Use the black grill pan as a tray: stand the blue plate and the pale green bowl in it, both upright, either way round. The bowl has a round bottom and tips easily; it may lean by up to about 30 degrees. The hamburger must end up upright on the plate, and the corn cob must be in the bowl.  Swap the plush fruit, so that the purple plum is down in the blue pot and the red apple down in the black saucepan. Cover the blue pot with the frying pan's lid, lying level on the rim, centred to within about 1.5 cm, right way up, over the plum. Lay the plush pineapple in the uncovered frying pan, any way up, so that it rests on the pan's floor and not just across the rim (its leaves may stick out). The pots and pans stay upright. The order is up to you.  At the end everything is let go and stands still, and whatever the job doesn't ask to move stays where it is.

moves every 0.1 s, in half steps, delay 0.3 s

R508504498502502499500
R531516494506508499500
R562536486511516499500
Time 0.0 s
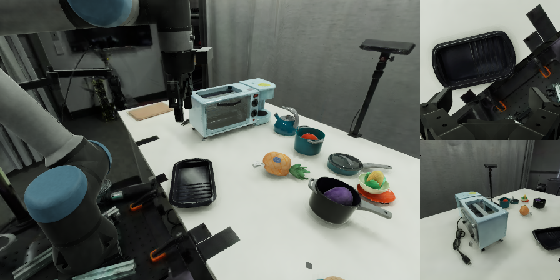C530 R483560379499600499486499401085

R594558473517524499500
R618576455522532496500
R636588433526538494500
R644600407530544493500
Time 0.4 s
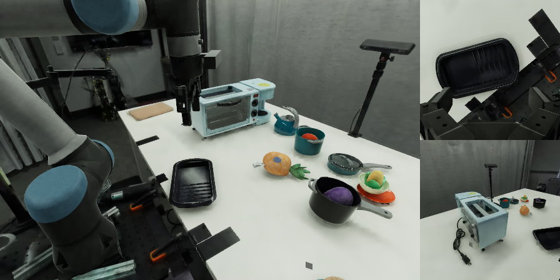C530 R491563378501600504480504402085

R645608380531546490500
R634612354533550485500
R616610334531550481500
R594608320530550479500
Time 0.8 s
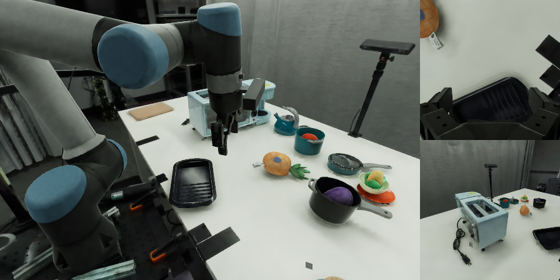C530 R516579364508598520458521412085

R566602313528548476500
R542592314526546475500
R518580323521544474500
R500570341516540477500
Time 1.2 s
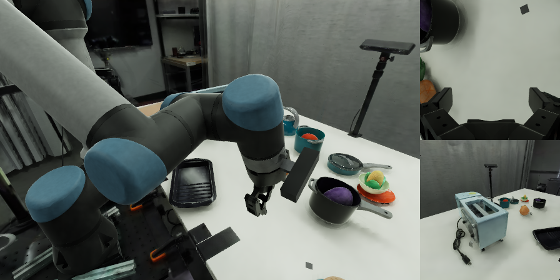C530 R537598334529590532438543435085

R486558363512534479500
R479544390511528481500
R479532419508520485500
R484520452505514491500
